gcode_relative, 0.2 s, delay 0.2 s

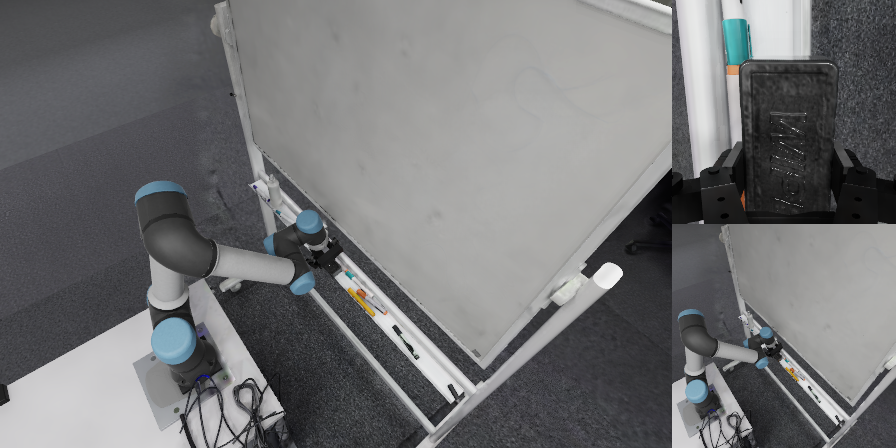R 559 29 64, 21 -2 -98, -98 -3 -21, 46. Camera 121 -620 1300, 36 49 -79, 80 -59 0

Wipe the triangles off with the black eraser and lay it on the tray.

G91 G1 X-0.6 Y1.0 Z0.8 A0.0 B0.0 C0.0 S5.7
